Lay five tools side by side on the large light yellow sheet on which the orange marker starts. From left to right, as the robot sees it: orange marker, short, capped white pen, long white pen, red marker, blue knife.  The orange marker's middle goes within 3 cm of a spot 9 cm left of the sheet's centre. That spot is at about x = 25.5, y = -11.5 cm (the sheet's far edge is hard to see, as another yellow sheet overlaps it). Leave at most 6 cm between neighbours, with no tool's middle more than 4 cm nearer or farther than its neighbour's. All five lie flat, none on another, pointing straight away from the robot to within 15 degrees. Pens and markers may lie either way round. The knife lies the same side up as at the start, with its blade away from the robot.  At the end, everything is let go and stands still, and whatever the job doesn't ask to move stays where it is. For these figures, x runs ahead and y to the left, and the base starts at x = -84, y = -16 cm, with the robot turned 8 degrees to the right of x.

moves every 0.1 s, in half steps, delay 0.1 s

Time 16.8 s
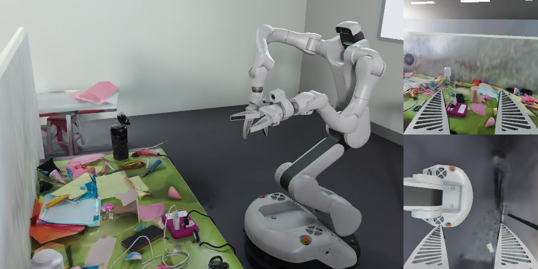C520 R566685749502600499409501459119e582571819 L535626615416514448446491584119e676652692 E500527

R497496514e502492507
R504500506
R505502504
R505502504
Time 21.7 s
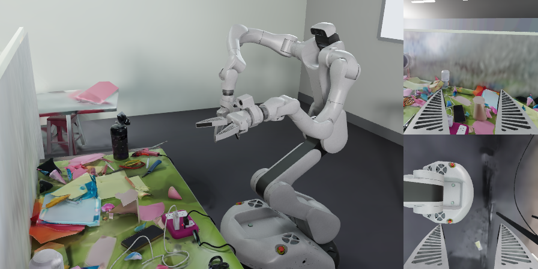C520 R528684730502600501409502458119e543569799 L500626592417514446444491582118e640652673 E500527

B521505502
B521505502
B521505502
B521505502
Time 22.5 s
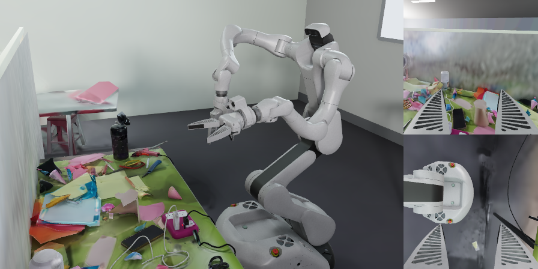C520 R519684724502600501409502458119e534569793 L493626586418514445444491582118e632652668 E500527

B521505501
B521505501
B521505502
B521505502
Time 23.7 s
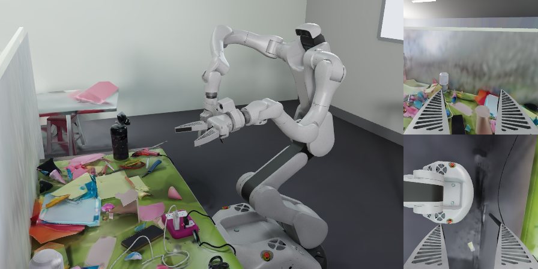C520 R507684716502600501410502457119e521569785 L482626578418514444443491582118e620652661 E500527

B522505501
B522505502
B522505502
B521505502
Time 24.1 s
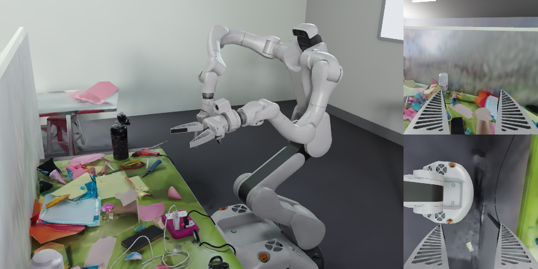C520 R502684713502600501410502457119e517569783 L478626575418514444443491581118e616652658 E500527

B521505502
B521505502
B521505502
B521505502
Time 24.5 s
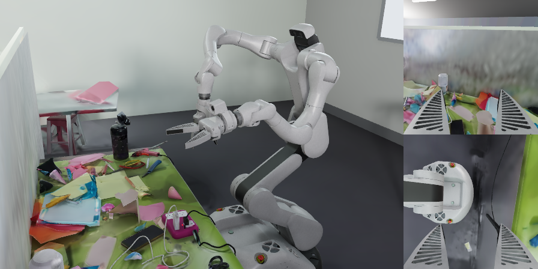C520 R498684711502600501410502456119e512569780 L474626572418514444443491581118e612652656 E500527

B521505502
B521505501
B521505501
B521505502
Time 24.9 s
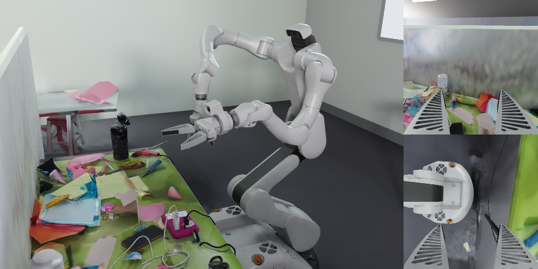C520 R494684708502600502410502456119e508569777 L470626570419514444442491581118e608652654 E500527

B521506502
B521505502
B521505502
B521505502
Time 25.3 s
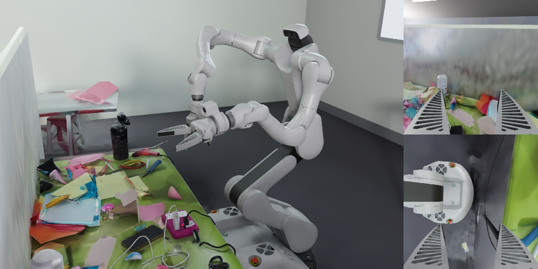C520 R490684705502600502410502456119e504569774 L467626567419514443442491581118e604652651 E500527

B521505502
B521505502
B521505501
B522505501
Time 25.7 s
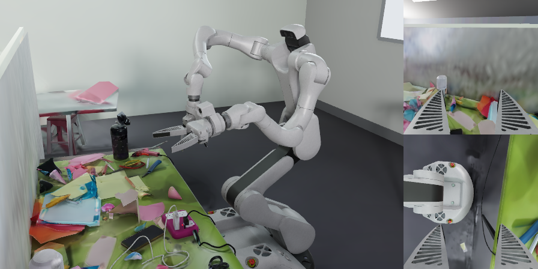C520 R486684702502600502410502456119e499569772 L463626564419514443442491581118e600652649 E500527

B522505502
B522505502
B521505502
B521505502
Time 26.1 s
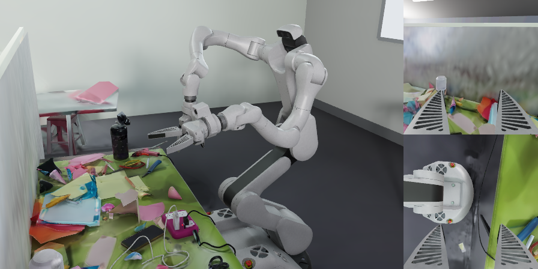C520 R482684699502600502411502455119e495569769 L459626561419514443442491581118e596652646 E500527

B521505502
B521505502
B521505502
B521505502
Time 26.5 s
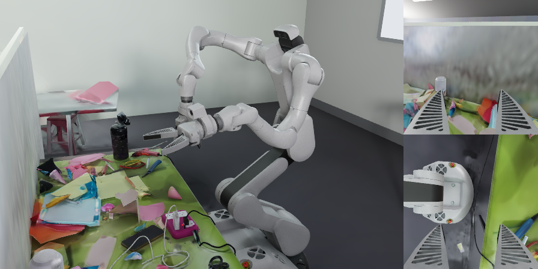C520 R478684697502600502411502455119e491569766 L455626558419514443441491580118e592652644 E500527

B521505502
B521505501
B521505501
B521505502
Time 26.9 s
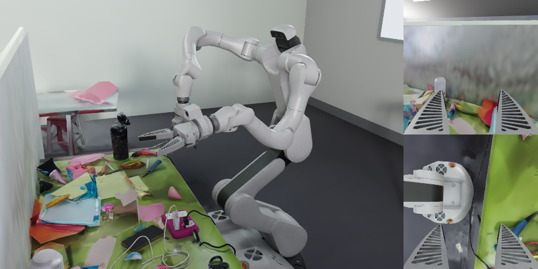C520 R474684694502600502411502455119e486569763 L452626555419514443441491580118e588652641 E500527

B521505502
B521505502
B522505502
B522505502
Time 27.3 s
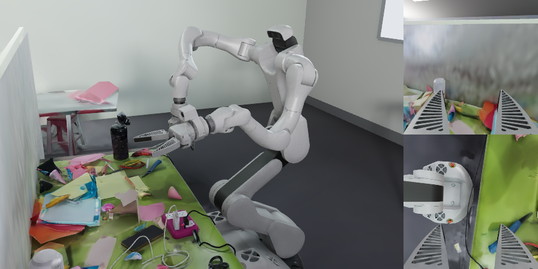C520 R469684691502600502411502455119e482569761 L448626552420514442441491580118e584652639 E500527

B522505502
B521505502
B521505501
B521505501
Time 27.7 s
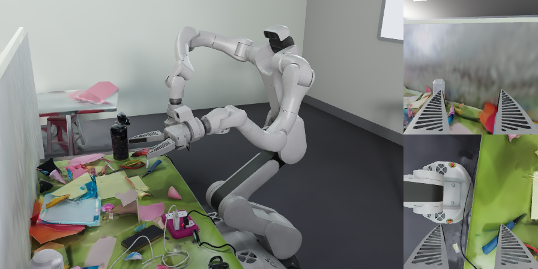C520 R465684688502600502411502454119e478569758 L444626549420514442441491580118e580652636 E500527

B521505502
B521505502
B521505502
B521505502
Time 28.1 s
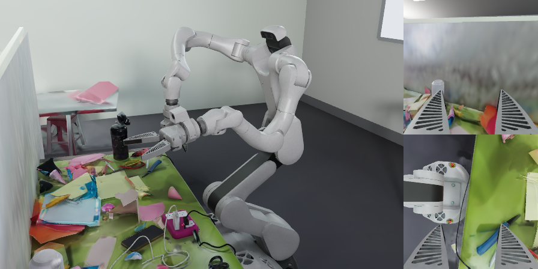C520 R461684685502600502411502454119e473569755 L441626546420514442440491580118e576652634 E500527

B521505502
B521505502
B521505502
B521505502
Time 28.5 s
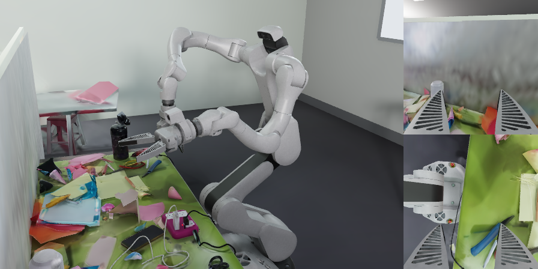C520 R457684682502600502411502454119e469569752 L437626544420514442440491580118e573652631 E500527

B522505502
B522505502
B522505501
B521505501
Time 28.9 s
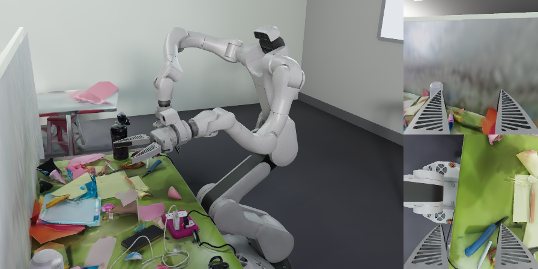C520 R453684680502600502411502454119e465569749 L433626541420514441440491579118e569652629 E500527

B521505502
B521505502
B521505502
B521505502
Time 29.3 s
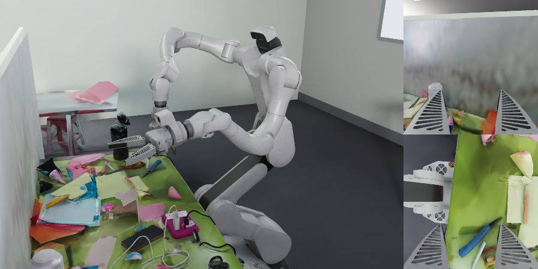C520 R449684677502600502412502453119e461569746 L430626538420514441440491579118e565652626 E500527

B521505502
B521505502
B521505502
B521505502
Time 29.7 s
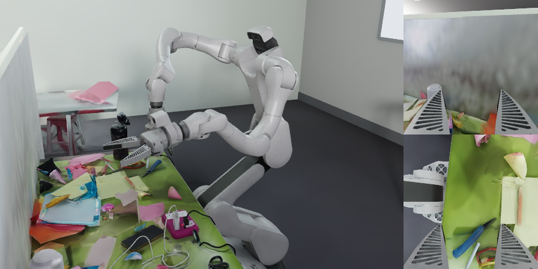C520 R445684674502600502412502453119e456569743 L426626535421514441439491579118e561652623 E500527

B521505502
B521505502
B522505501
B522505501
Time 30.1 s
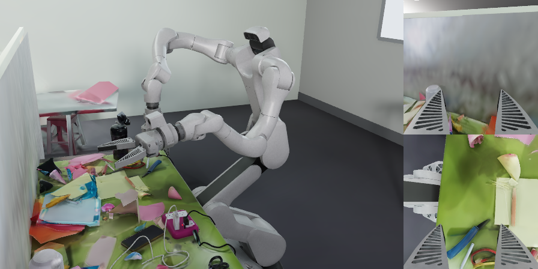C520 R441684671502600502412502453119e452569741 L422626532421514441439491579118e557652621 E500527

B522505502
B521505502
B521505502
B521505502
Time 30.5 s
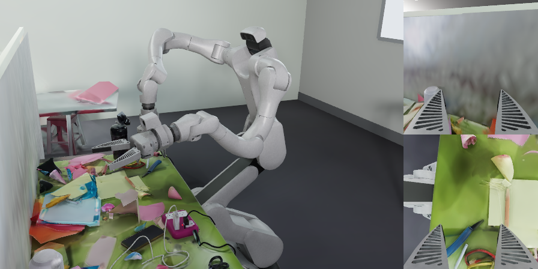C520 R437684668502600502412502452119e448569738 L419626529421514440439491579118e553652618 E500527

B521505502
B521505502
B521505502
B521505501
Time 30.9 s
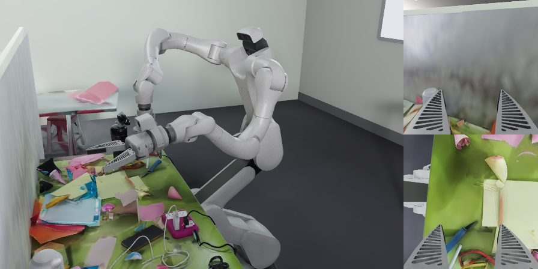C520 R433684665502600502412502452119e444569735 L415626526421514440439491578118e549652616 E500527

B521505501
B521505502
B522505502
B522505502
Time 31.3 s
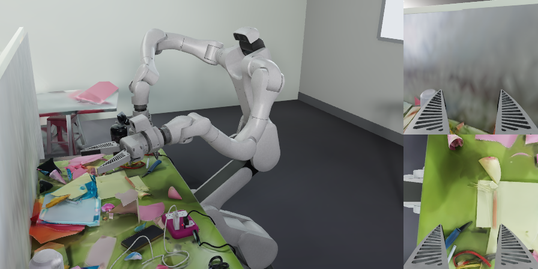C520 R429684662502600502412502452119e440569732 L412626523421514440439491578118e545652613 E500527

B522505502
B521505502
B521505502
B521505502
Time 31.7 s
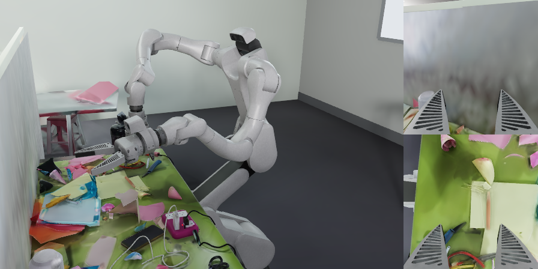C520 R425684659502600502412502452119e435569729 L408626520422514440438491578118e541652610 E500527

B516505501
B511504501
B507503500
hold
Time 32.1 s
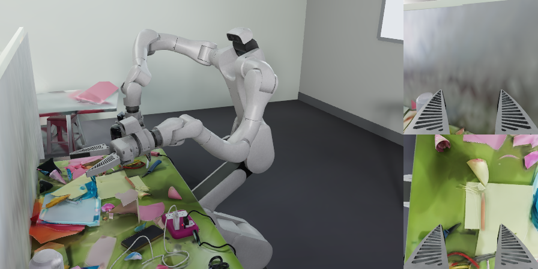C520 R422684657502600502413502452119e432569727 L405626517422514440438491578118e538652608 E500527

hold
hold
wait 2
R488500488505500503460
R474502475513500506460
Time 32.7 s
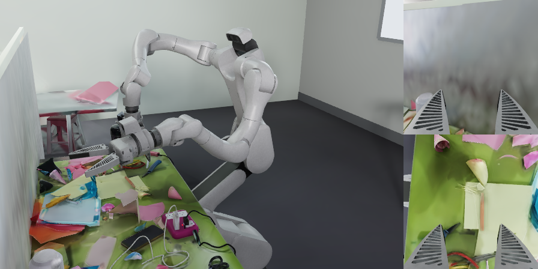C520 R421684656501600502413502452109e432570724 L405626517422514440438491578118e538652608 E500527

R471514473516500508460
R475522473515500510460
R484534482510500507462
R494542490505498503485
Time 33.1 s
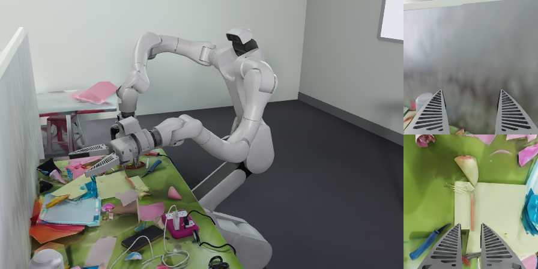C520 R415687650496599511412502452035e435572712 L405626517422514440438491578118e538652608 E500527

R500544500
R504538500
R500532500
R498518499
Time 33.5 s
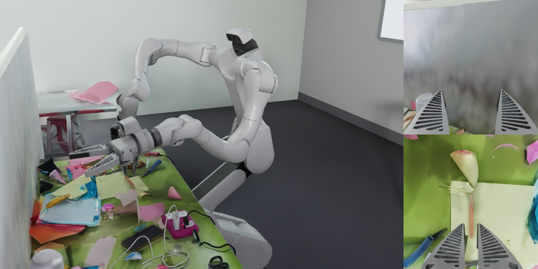C520 R415694650496599513413503452027e436577708 L405626517422514440438491578118e538652608 E500527

R500516500
R497516501
R497516501
R498514499
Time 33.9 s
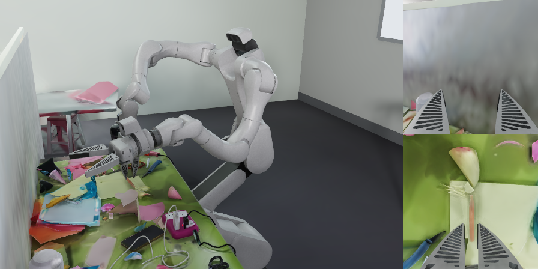C520 R415697650496599513413503452027e436580708 L405626517422514440438491578118e538652608 E500527

R498512499
R498512499
R498512499
R497512501
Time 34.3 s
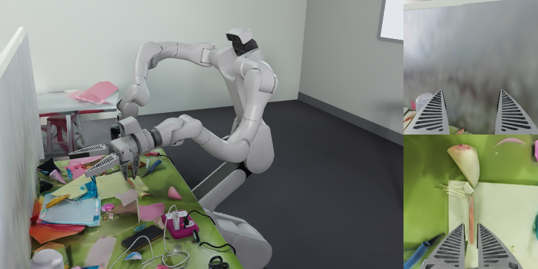C520 R415699649496599513413503452027e436581707 L405626517422514440438491578118e538652608 E500527

R497508501
hold
hold
hold
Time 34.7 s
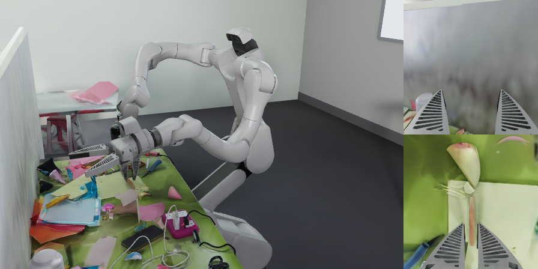C520 R415700650496599513413503451027e436582707 L405626517422514440438491578118e538652608 E500527

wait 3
R500502500
R500506500
R500506500
R500506500
hold
R502504501
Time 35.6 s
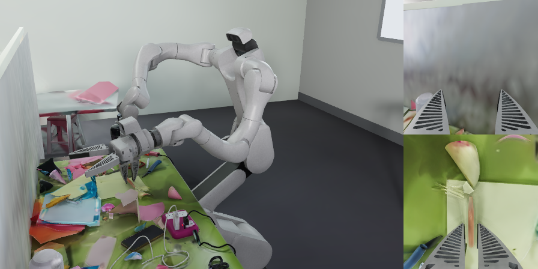C520 R415701650496599513413502451027e437583707 L405626517422514440438491578118e538652608 E500527

hold
hold
R500502500
R500504500
hold
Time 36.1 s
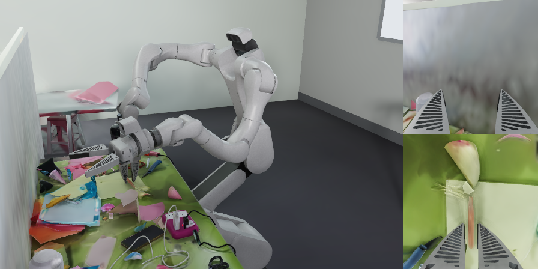C520 R415702649495599513413502451027e437583707 L405626517422514440438491578118e538652608 E500527

R502502501
R502502501
R500504500
R500504500
hold
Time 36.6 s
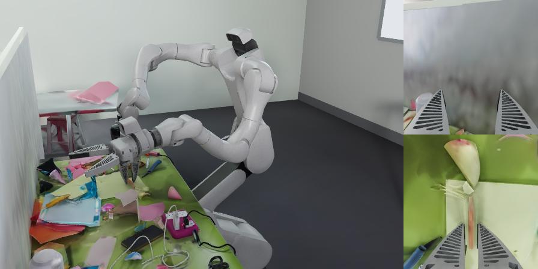C520 R415703650496599513413502451027e437584707 L405626517422514440438491578118e538652608 E500527

R500500500
hold
hold
hold
R500498500
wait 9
R500496500500500500472
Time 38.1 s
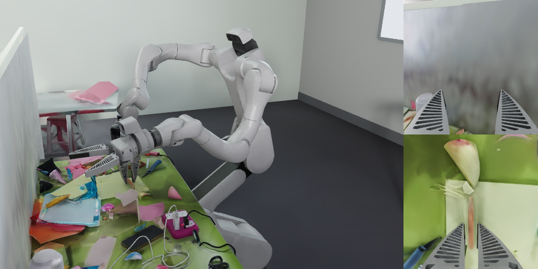C520 R415703649495599513413502451027e437584707 L405626517422514440438491578118e538652608 E500527

R500496500500500500472
R502498501500500500490
R502498501500500500490
R500498500500500500490
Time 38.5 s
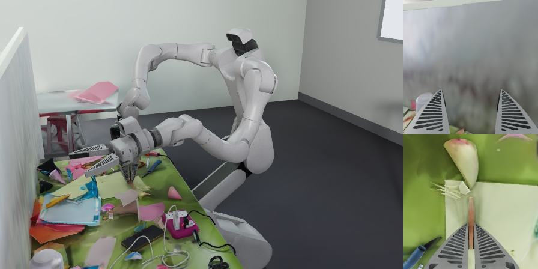C520 R415702649495599513413502451010e437583707 L405626517422514440438491578118e538652608 E500527

R500472500
R500446500
R495438496500494500490
R494442488499486502490
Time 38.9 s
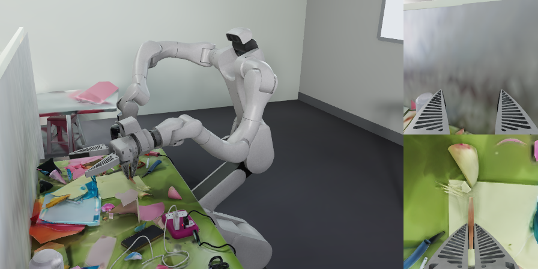C520 R415696650496599513413503451010e436579708 L405626517422514440438491578118e538652608 E500527

R492452485499474502490
R492460485500464500490
R492464480500460500490
R491466476497462501490
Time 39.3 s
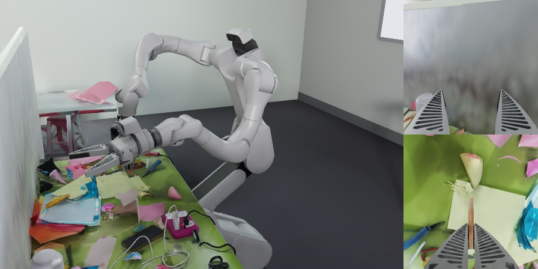C520 R413687647493599513425503434010e436571709 L405626517422514440438491578118e538652608 E500527

R491470473497462501490
R489474472500462500490
R488480470500462500490
R487484467500460500490
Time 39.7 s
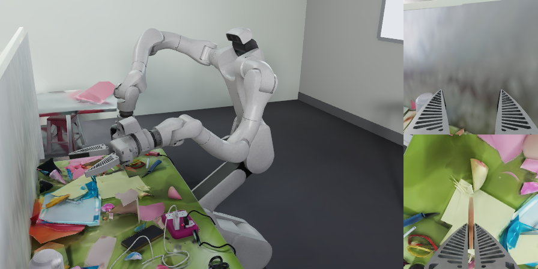C520 R411682641490599510445502416010e437566710 L405626517422514440438491578118e538652608 E500527

R488488465500460500490
R489494464500462500490
R488502465500462500490
R489510468500462500490
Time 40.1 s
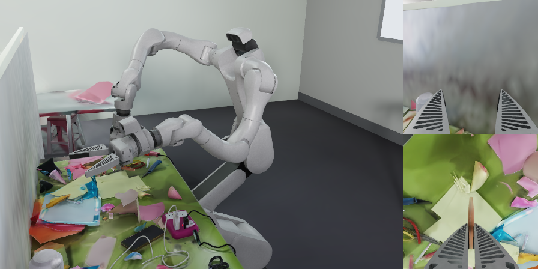C520 R408680633487599506471502404010e437566708 L405626517422514440438491578118e538652608 E500527

R492516470501462498490
R494522471501462498490
R494528475501462498490e508522479
R496532476500462500490e508524479
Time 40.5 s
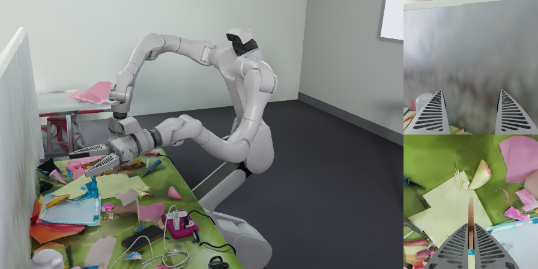C520 R405682626486599503498503400010e438571705 L405626517422514440438491578118e538652608 E500527

R499532475500460500490
R501538483499460497490
R502540490499462497490
R505542494501462498490
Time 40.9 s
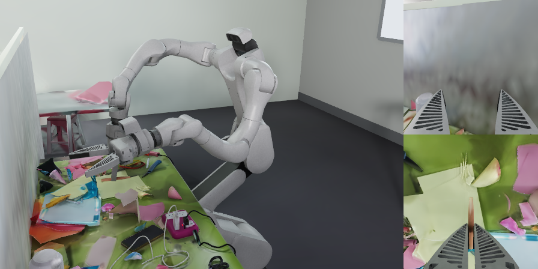C520 R404688621485599498526502403010e439577702 L405626517422514440438491578118e538652608 E500527

R508542497501470498490
R510540498501480498490
R507526499500490500490
R507522499
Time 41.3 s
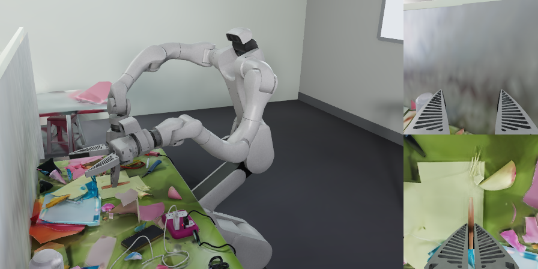C520 R404695620486599496543503410010e440582700 L405626517422514440438491578118e538652608 E500527

R503522499
R501520498
R501514498
R501512498
